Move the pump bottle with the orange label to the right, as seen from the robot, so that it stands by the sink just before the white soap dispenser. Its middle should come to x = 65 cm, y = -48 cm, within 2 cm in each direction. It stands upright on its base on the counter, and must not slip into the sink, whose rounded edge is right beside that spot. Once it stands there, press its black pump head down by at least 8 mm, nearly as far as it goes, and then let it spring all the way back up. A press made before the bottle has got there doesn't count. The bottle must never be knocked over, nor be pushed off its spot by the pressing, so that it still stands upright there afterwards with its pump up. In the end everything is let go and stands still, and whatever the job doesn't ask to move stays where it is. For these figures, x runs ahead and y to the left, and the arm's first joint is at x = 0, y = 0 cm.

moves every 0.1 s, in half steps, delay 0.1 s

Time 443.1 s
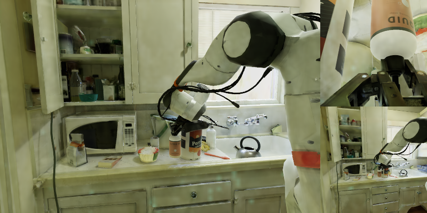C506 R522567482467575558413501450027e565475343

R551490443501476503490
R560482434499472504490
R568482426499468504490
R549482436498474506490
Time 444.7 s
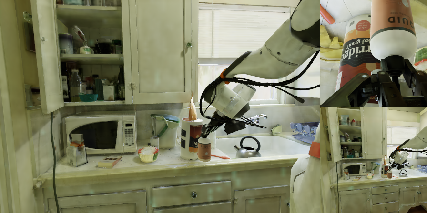C506 R561566469462575554419501442027e594473330

R561486525501518503490
R563482539501524503490
R576482552502530501490
R559486545502524501490
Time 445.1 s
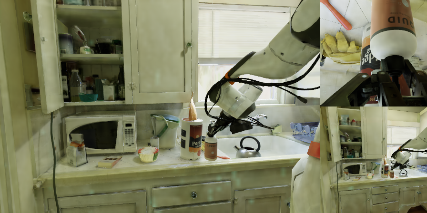C506 R572565473467574558412500452027e594473330

R559490555500526500490
R561490564500530500490
R570490578500534500490
R552492565500526500490
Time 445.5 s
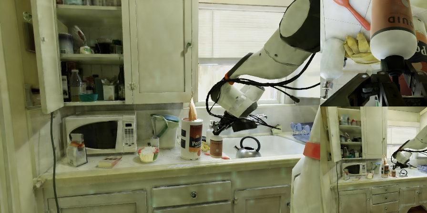C506 R581564478475574562407499464027e589473334

R548492575501524498490
R545492582501524498490
R550490593501526498490
R534492577499516497490
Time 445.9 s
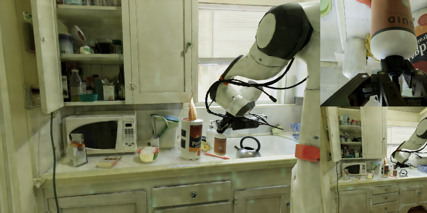C506 R588564486483574565403499476027e582473341

R531494585499512497490
R531496592498512499490
R538494604499512502490
R527496584499508502490
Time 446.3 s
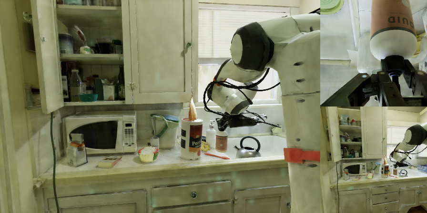C506 R594563495489574567401500484027e572477350

R517502592
R504506600499504502490
R502506613
R499522611
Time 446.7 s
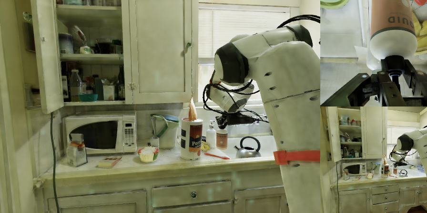C506 R597563506492574566401501487027e565482359

R499536599
R500544585
R500534563
R497530547
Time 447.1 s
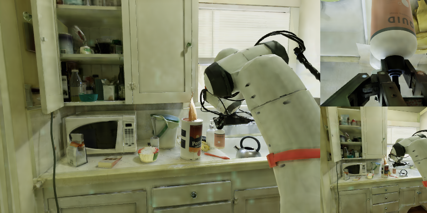C506 R597567516494575566401502488027e561490369

R495526535503498507490
R493524527503498507490
R494522523503496507490
R497518522504496505490
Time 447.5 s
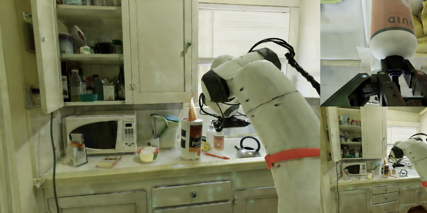C506 R597572519494575566401501490027e560494373

R498516520505496503490
R498516520505496503490
R499514519503496502490
R501512520504496501490
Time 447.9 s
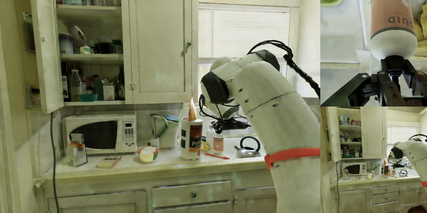C506 R597574519493575565401500490027e560495374

R501508520504496501490
R501504520506496502490
R501502520506496502490
R501500520506496502490
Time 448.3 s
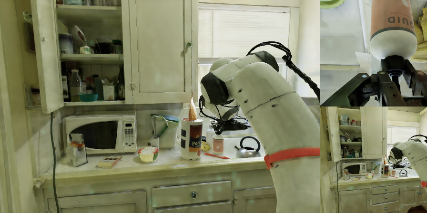C506 R597576519493576565401500490027e560495375

R501498520506496502490
R499498519506496502490
R501500516
R502500511
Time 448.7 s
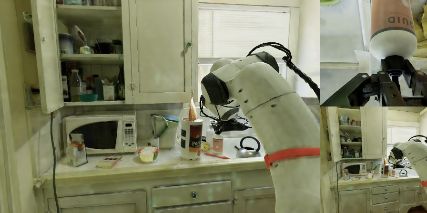C506 R597576521492574566401500488027e560496376

R501500506
hold
hold
hold
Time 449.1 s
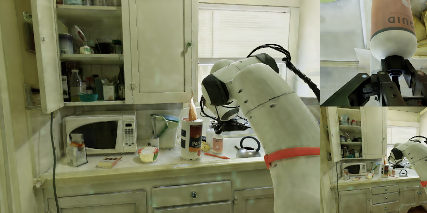C506 R597576522492574567401500488027e561496377

hold
hold
R499500497497500501520
R499500497497500501520
R499500497497500501520
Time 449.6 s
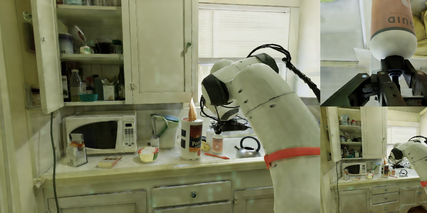C506 R597576522492573567401500488030e561496377

R501502496497500501512
R502508494
R503508492
R500508493
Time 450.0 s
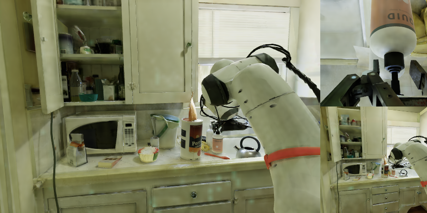C506 R597575523492573568401500488047e561496377

R500508493
R500508493
R500508493
R501506496
R499504497
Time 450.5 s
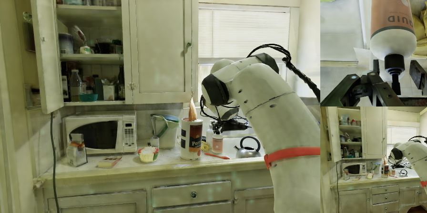C506 R597576522491574567401500488047e561496376

R501474474
R504444449
R503410461
R496384481
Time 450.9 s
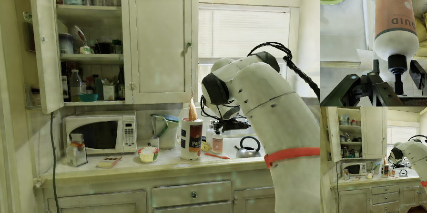C506 R599572519494575566401502489047e561494374

R489408498503498507460
R487442508503498507460
R489474516502498504460
R490488522502498501466
